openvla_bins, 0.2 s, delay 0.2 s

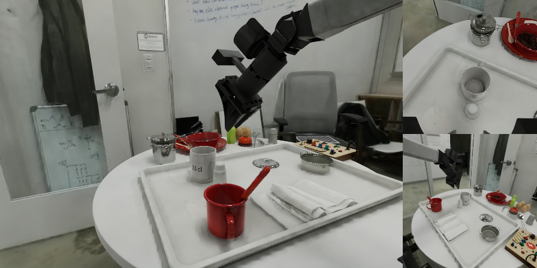R 83 -21 552, -51 57 65, 66 -23 72, 37. Camera 316, -3 -97 -25

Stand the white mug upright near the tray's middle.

126 138 141 127 132 128 120
